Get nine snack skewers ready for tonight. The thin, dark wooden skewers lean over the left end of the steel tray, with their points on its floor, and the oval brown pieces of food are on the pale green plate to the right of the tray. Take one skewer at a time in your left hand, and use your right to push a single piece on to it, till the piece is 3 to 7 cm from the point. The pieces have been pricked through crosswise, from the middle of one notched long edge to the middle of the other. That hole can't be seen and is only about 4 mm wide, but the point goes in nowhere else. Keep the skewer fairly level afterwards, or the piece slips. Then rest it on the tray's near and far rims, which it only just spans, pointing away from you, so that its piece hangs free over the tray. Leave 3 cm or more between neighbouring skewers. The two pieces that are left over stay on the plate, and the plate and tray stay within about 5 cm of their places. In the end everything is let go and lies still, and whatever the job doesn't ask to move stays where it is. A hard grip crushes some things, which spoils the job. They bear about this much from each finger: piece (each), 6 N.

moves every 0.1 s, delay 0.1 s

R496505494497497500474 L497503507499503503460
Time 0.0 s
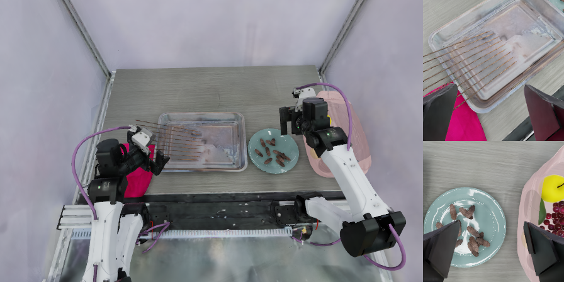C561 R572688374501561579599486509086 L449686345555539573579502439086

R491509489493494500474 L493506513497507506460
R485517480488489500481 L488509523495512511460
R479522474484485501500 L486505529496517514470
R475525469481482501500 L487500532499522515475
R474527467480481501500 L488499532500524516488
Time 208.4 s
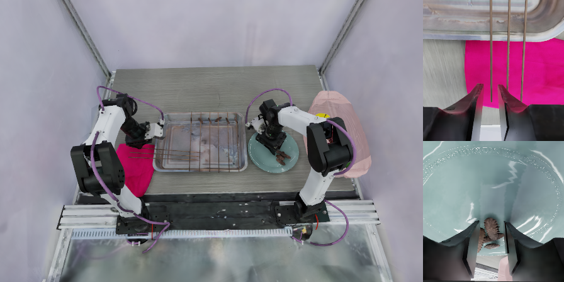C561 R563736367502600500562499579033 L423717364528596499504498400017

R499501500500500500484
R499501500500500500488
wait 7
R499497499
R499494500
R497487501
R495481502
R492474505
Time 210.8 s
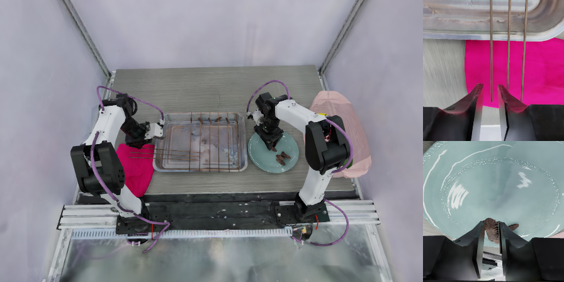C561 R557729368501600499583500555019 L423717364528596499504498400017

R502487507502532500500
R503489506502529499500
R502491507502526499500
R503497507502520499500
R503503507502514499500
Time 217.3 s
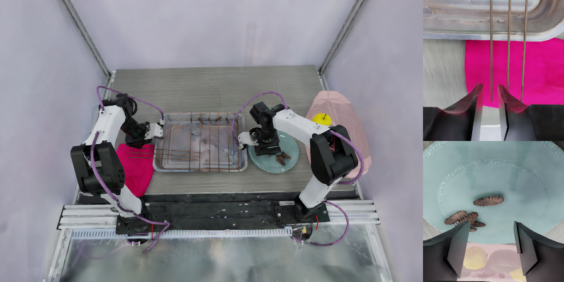C561 R557728366502600500484501599060 L423717364528596499504498400017

R498498503
R498499502
hold
hold
hold
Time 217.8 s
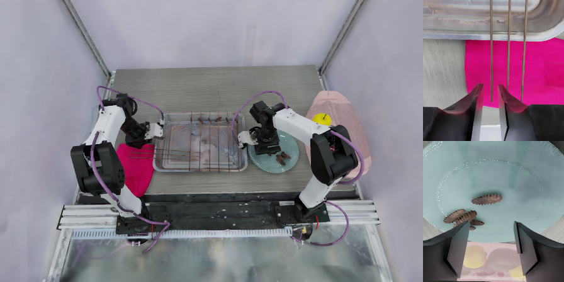C561 R557727366502600500484500599060 L423717364528596499504498400017

R498505497500494501500 L500509500
R497508494500487501500 L501517500
R495512491499481501500 L501523499
R495515487499478501500 L501526498
R494513490500482501500 L500520500
R495514494500487502500 L500512502
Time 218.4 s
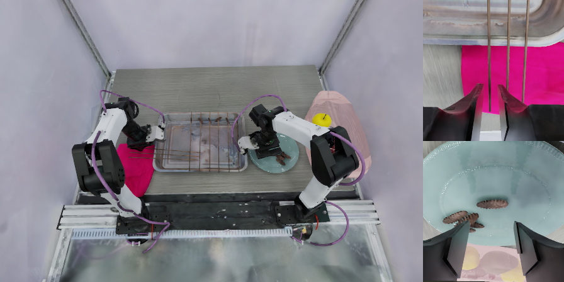C561 R557729364503600499470502595060 L423722363528596499504497400017

R496513498501492502500 L500507502
R496515499500495502500 L500505500
R497513497500497501500 L500505498
R497514497 L500505497
R498517495 L500504497
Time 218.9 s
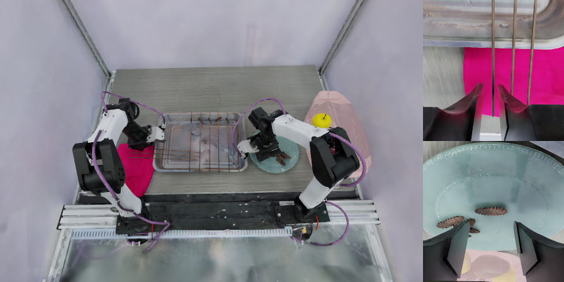C561 R556731364502600501463500593060 L423723364527596500504499400017

R499519495 L500502499
R499519494497498500500
R499517494497498500500
R500515494497498500500
R500514493497498500500
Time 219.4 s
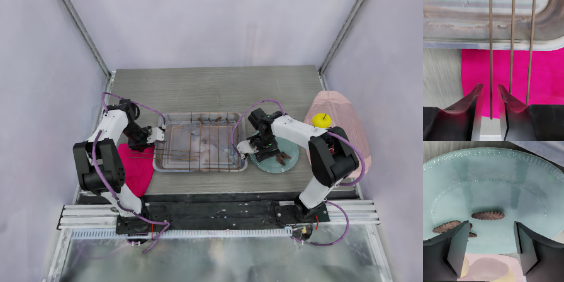C561 R555733365501600502462498593060 L423724364528596499504498400017

R500513493497499500500
R501513492496499500500
R501512493497499500500
R499508495
R499503498
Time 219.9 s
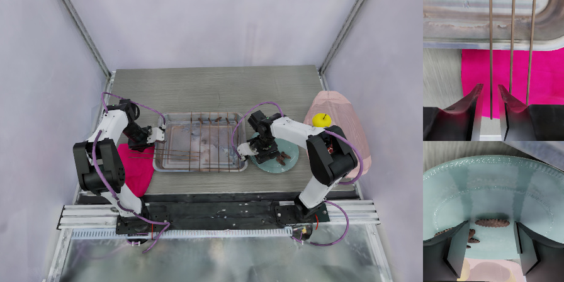C561 R556735364502600500462501592060 L423724364528596499504498400017

R499502499
R498502499
R498502499499500501481 L500500500500500500482
R498502499499500501481 L500500500500500500482
R499502498499500500485 L500500500500500500490
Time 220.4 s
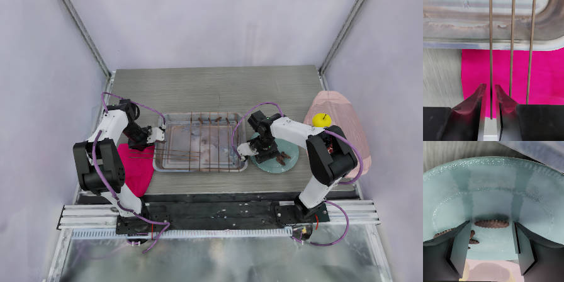C561 R555736364501600501461500592049 L423724364528596499504498400006

R500501497
R500501497
R500501497
R500501497
R500501498
R500501498
R500501498
R500501498
R500501498
R500501498
R500501498
R500497498 L499497500
R500493498 L498495500500500501499
R499486498500500501500 L495491500500499502499
R498479499 L493487500500497503499
R494471501503498503500 L486484500500490503499
R491463506506497504500 L480483501501484503499
R484454515513496508500 L476483502501477502499
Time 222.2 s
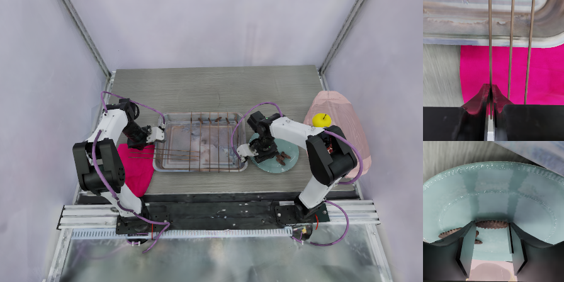C561 R555735362502600498460503592042 L421723363526597499507497400002

R480449520517495510500 L475483502501473502499
R477448522518494511500 L479480502502473500499
R477449522519493511500 L482478502503473499499
R476451522519493511500 L485473497505477494499
R476453522520493512500 L489466493508480490499
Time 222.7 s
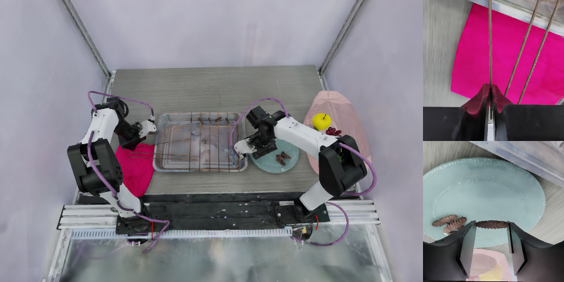C561 R548723365492599510454488588042 L413721363525597505536495407002

R475455523520493513500 L503461487509484486499
R473456527522493514500 L518459483508487484499
R474460528522493513500 L536466481504491484499
R475464526521494513500 L546474478500492485499
R477468524519495512500 L550482476497492486499
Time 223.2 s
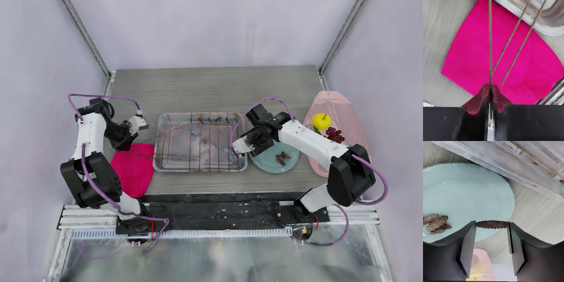C561 R541715368481596522449471581042 L414711358533593516553496415002

R480471522518495511500 L553485475495493487499
R481474520517495511500 L552485475495492487499
R482474519518495511500 L550484476495491487499
R485475517516497509500 L537487482496492490499
R484474517516497510500 L537486483496492490499
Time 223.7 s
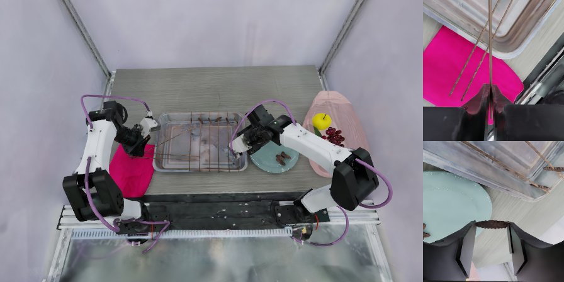C561 R536713371472591531447458573042 L430707349542590513557485419002

R483474517516497510500 L539486482496492490499
R482475517517496511500 L547485478495492489499
R485475516515497510500 L538486483497494490499
R483474517516497510500 L537485484497493490499
R482474517517497511500 L538486485496492489499
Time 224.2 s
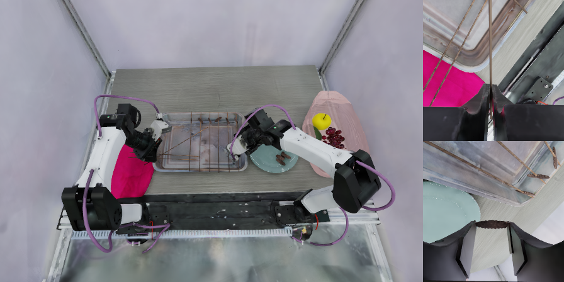C561 R531712373465586537446449567042 L443703343547588509560476424002

R481475516517497511500 L541487483496492489499
R483475515516497510500 L538486486498493490499
R483473517516498511500 L532486490499493490499
R483473517516498511500 L527488494499494491499
R484474515515498510500 L525490496500495492499
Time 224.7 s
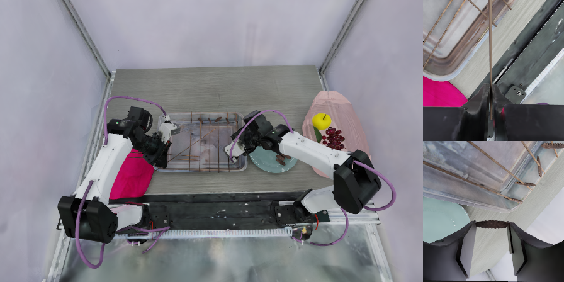C561 R527713374459581541446442561042 L454701336552585507564467430002

R485473515515499510500 L522491497501496493499
R487472515514499509500 L519490498502497493499
R489473514513500509500 L517490499502497493499
R491474513512500508500 L514491500503498494499
R490475513512500508500 L511492501503499494499
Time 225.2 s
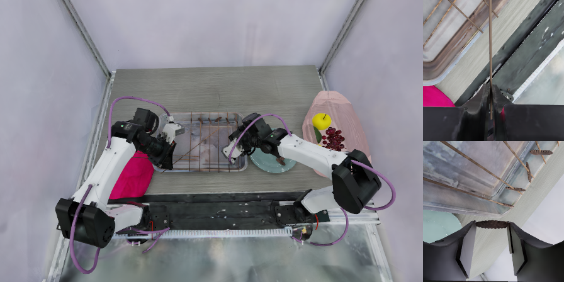C561 R524713375454577545447436556042 L460699334554584507566463435002

R489475513513499509500 L509493502503500494499
R487475513513499509500 L507493503504500495499
R489476513512499508500 L507494503504501495499
R491474513511500508500 L507494503504501495499
R493475513510501507500 L506494503504501496499
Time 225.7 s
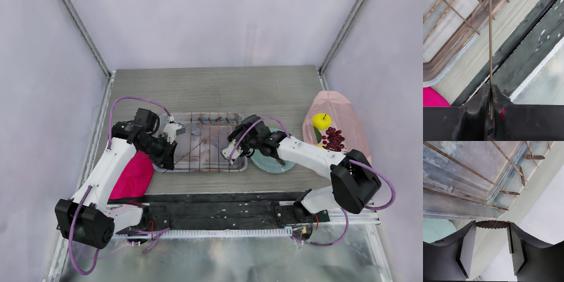C561 R521713376451574547448432552042 L461699334555583507566462435002

R495477511509501506500 L504496502503501497499
R496477511509501506500 L503498501
R497478510508501505500
R497479509508501505500
R499482508506501504500
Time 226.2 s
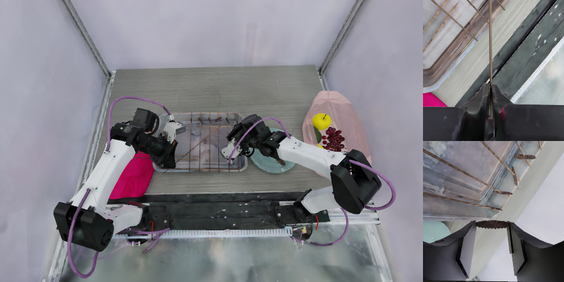C561 R520711377449571549449429549042 L462698335558581510564462434002

R500487506504501503500
R502494504
R501499502
hold
hold
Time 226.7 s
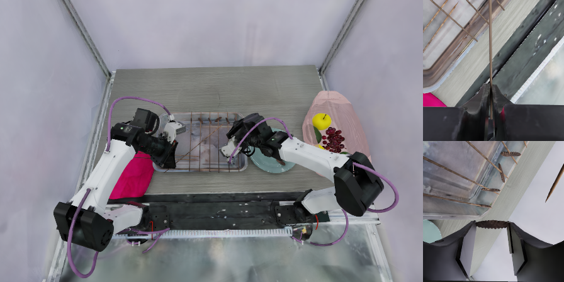C561 R519707378446566552452425546042 L462698334558581510564462433002

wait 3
R492491503500502500500
R482482504
R472474506499503500500
R466472505498503501500
R476485501496503499500
R488497498495503498500
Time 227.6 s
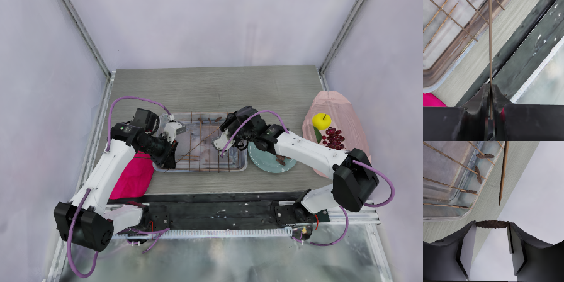C561 R511697381445563555454422543042 L462698334558581510564462433002

R497506496495503497500
R499508496495502497500
R497507496496501498500
R495505497497500499500
R494504498
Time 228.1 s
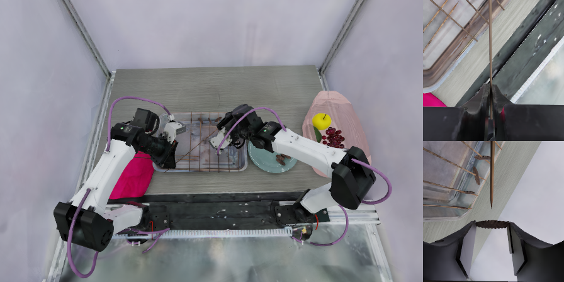C561 R511696381448565555454424546042 L462698334558581510564462433002

R494503498
R495503498
R497501498
hold
hold
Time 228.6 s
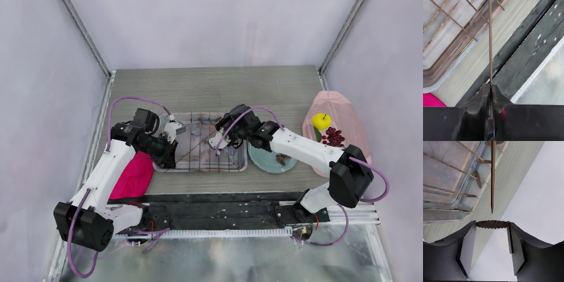C561 R509697381448567553453425547042 L462698334558581510564462433002

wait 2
R499500499
R497501499
R496501497
R495501497500498500500
R495500496
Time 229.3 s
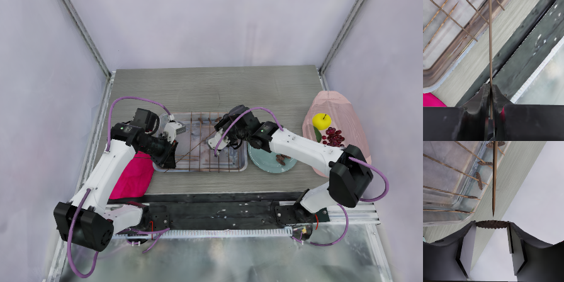C561 R508698380448567553453426548042 L462698334558581510564462433002

R495499496
R495499496500498501500
R494499495500498501500
R494499495500498501500
R493499494500497500500
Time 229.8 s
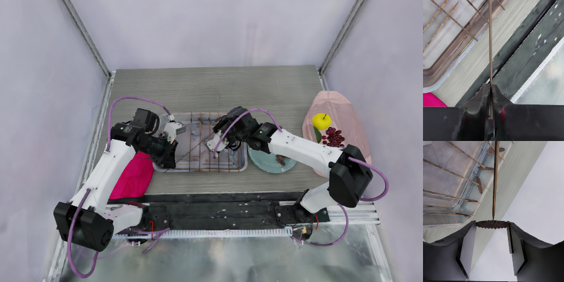C561 R507698378447567552452426547042 L462698334558581510564462434002

R495499495
R495499496
R495500495501500500500
R494500494
R494500494500502500500
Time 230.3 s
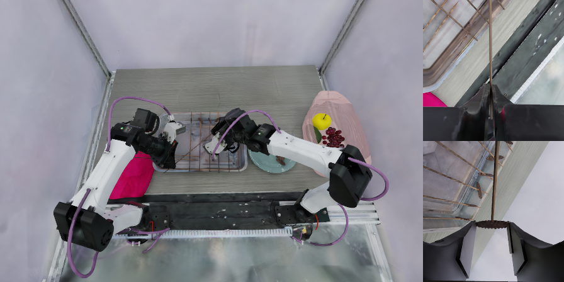C561 R504697376446567551451426545042 L462698334558581509564462434002

R494500495
R494500495500503501500
R495499495
R496499495
R495499496
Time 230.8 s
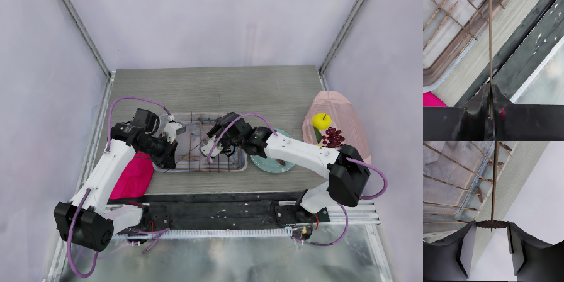C561 R502698374447567552452426546042 L462698334558581509564462434002

R494499495
R492500494500502501500
R492499494
R493499495
R495499496
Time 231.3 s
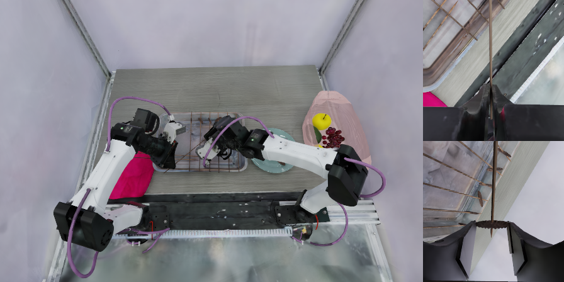C561 R499698371447567552452426547042 L462698334558581509564462434002

R495499496
R494499495500502500500
R495499496
R498499498
hold
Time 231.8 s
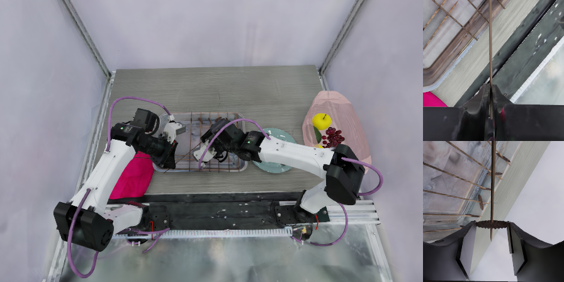C561 R496698369448567553453426547042 L462698334558581509564462434002

hold
R501499502
R501499501
hold
hold
hold
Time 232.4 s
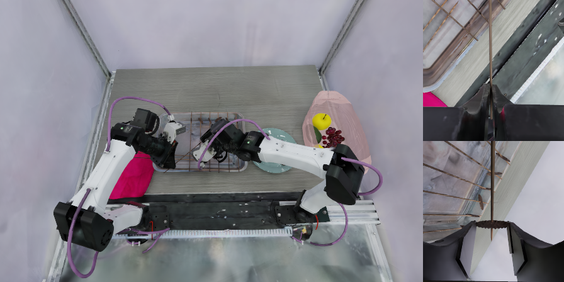C561 R496697369448567553453426548042 L462698334558581509564462434002

R501500500501500500519
R501500500501500500519
R504496497500500500514
R507492493
R517488489498501501500 L500501502501497501499
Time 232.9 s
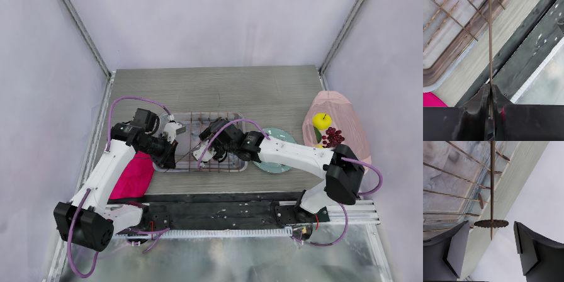C561 R497698369449567554453426548060 L462698334558581509564462434002

R527483485496503502500 L500503504501494502499
R539488489491506503500 L499506509503489504499
R547500493486508503500 L497508513506484506499
R544514497485508501500 L497506514507484506499
R546525497482508500500 L496505516508481507499
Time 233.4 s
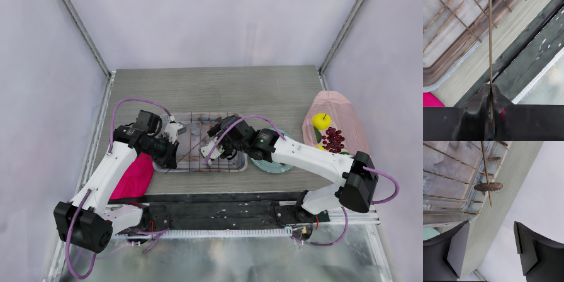C561 R506690368449567554460426554060 L463701335554583514570464439002

R545530493479507501500 L496504520509479507499
R543528493480507502500 L495506519508480507499
R544525494479507503500 L495506521509479507499
R543526491479507504500 L494505523510477507499
R539525490479506504500 L495504522510479507499
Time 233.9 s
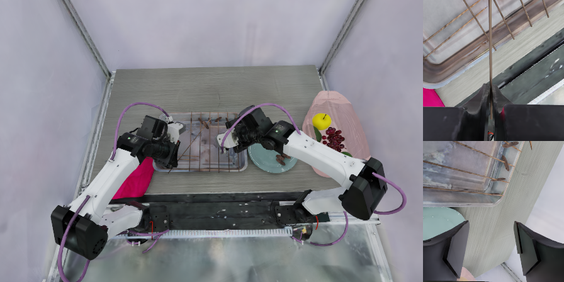C561 R522696371454575548470437572060 L462704339543586528583474451002

R541526489479506504500 L494503522511478507499
R540526488478506505500 L494503524511477507499
R537524488479505505500 L494503523511478507499
R537525487479505505500 L493503523511477507499
R536525487478504505500 L493503524512476507499
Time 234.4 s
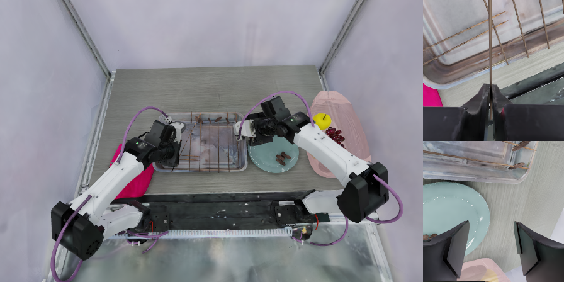C561 R539701373457582539486452586060 L462708343528587541593485467002

R532524488479503505500 L493504523511477507499
R533524490478503506500 L493506523510477507499
R532519491479503507500 L492507523510477507499
R529513493482503508500 L492507522510479507499
R530513493482503508500 L493511518508482506499
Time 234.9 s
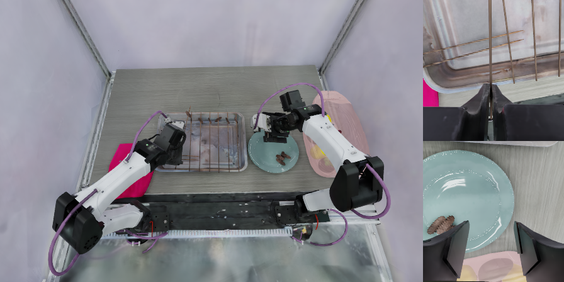C561 R556709374458587525500472596060 L462712348511585551599495486002

R528514492482503508500 L494513515507486504499
R527513492482503508500 L495514512506488503499
R515509490486500508500 L495509510505491502499
R510507489488499508500 L497508509505493502499
R507505488489499508500 L498509509504495501499
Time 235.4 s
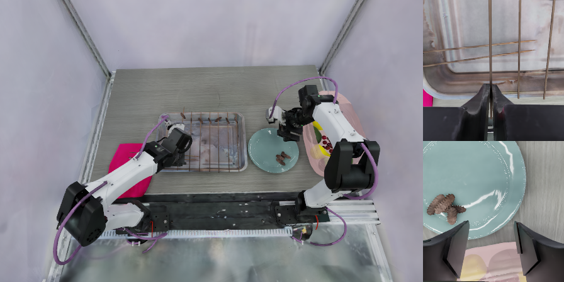C561 R569714376457589515510489599060 L461718349502585553600499497002

R509505490489501508500 L498512507503496502499
R510505491490502507500 L498512506502496502499
R503503490492500507500 L499509507502496501499
R497501489494498506500 L499507507503497501499
R493499490496497506500 L499506506502497501499
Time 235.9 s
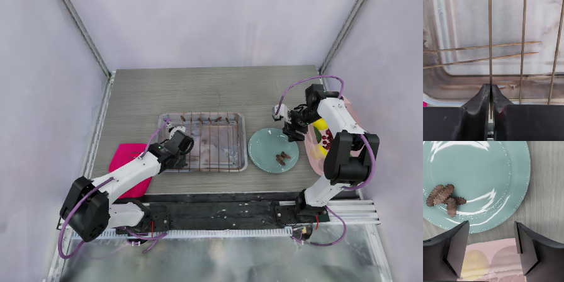C561 R574716376456589510514496599060 L462723349501586552600500499002

R493499490496498506500 L499506505502497501499
R493499491496498506500 L499506505501497501499
R493499491497498506500 L499506504
R494499493497499505500 L499504504
R496500494498499504500 L499502504
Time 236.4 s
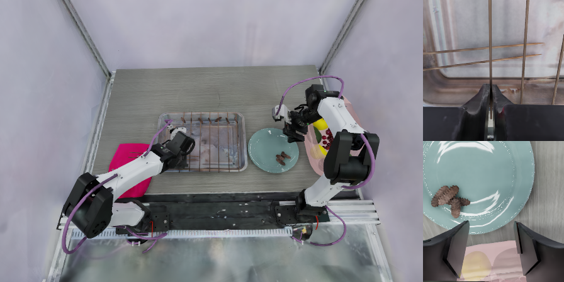C561 R573715375453588507512498599060 L462726349500586551600501500002

R498501496 L499499504
R499501498 L499499504
L498499504
L498499504
L498499504
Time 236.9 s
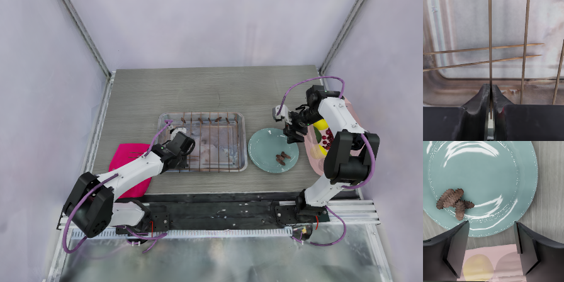C561 R572715374451587506511500599060 L462727349500586551600500500002

L498499503
L497499502
L497500502
L498500501
hold
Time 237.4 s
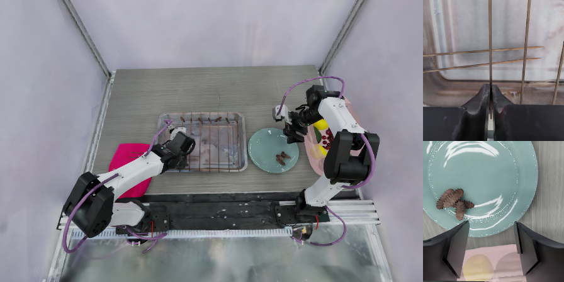C561 R572715374451587506511500599060 L462726350499585552600500501002

hold
hold
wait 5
R500503497499497497500 L500500500499500500517
R499504494499494495500 L500500500499501500517
R498507490498490491500 L500500500499501500514
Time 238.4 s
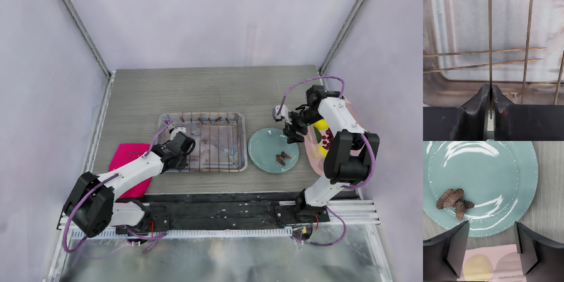C561 R572715374451587506511500599060 L461727350498585552600501502009

R497508486498485488500
R496510481497482486500 L501493500
R498510479496481484500 L501488500
R500510478496481484500 L501478500
R501509479496481483500 L502468501
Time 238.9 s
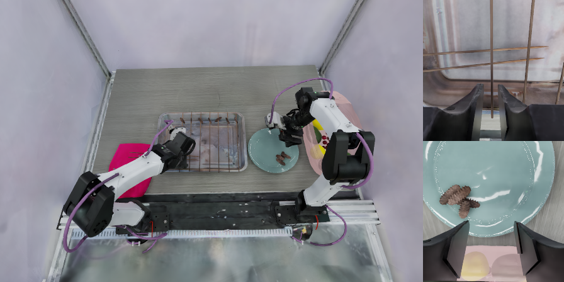C561 R570718370462592497494501600060 L461727350497586551600502502017

R502508479496481483500 L501465502501502499500
R503507479496481483500 L499468500500504499500
R503507479497481483500 L491476499498510500500
R504507479497481482500 L486482499497517502500
R504507479497480482500 L480487501496523502500
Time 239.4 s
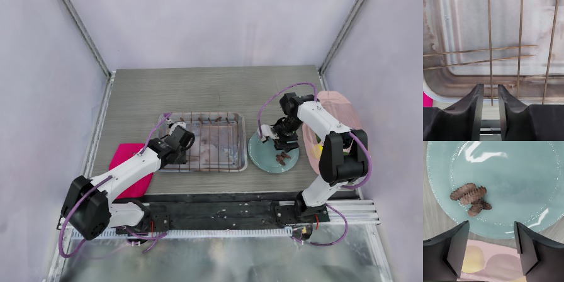C561 R567722364480597487473508596060 L461718351499586551600502498017

R504505481497480482500 L479489502496528503500
R505504481497481483500 L481491503496532502500
R505504482497481483500 L482493502496535503500
R506504483497484484500 L483493502496536502500
R506503485497485486500 L483493502497537502500
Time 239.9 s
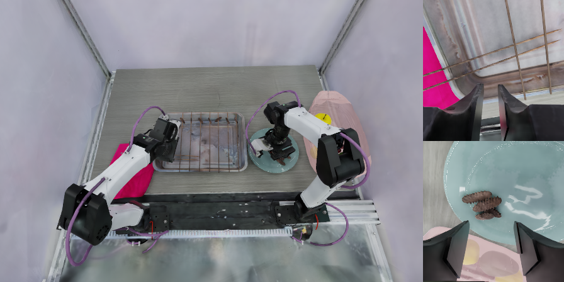C561 R565725359501598482454516587060 L450718352508589544596505473017

R508501489498490489500 L484492503497537501500
R509500492498494492500 L485492504497537501500
R509499494498496494500 L485493504496538501500
R507498495498497495500 L485495503496538501500
R506498494497497496500 L485495502496537501500
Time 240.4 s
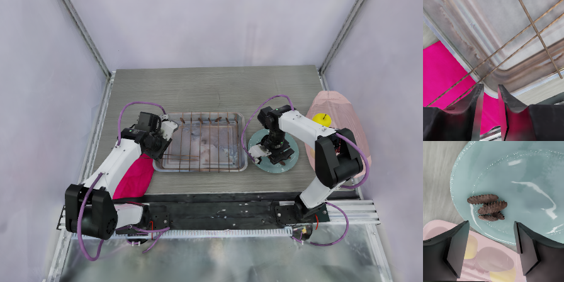C561 R566726357510598483448520583060 L441717354518592534580507441017

R506498494497497496500 L485495501496537500500
R505498494497497497500 L485495501495537500500
R503499496498498498500 L484495501495536499500
R502499497 L485495500495536499500
L486495499495535499500
